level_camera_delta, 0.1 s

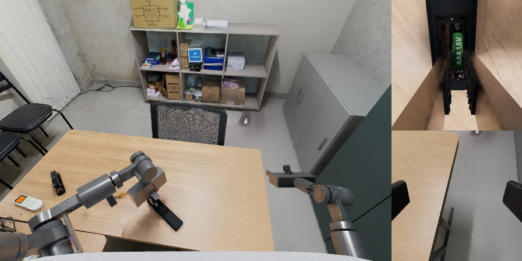R 415 793 548, -2 68 74, 100 1 2, 94. L -200 858 430, 4 100 -2, -65 1 -76, 9. Base. Camera 901, 0 68 74, 100 0 0

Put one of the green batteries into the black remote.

R500500500500500500500 L501502499500500500493 B500500500
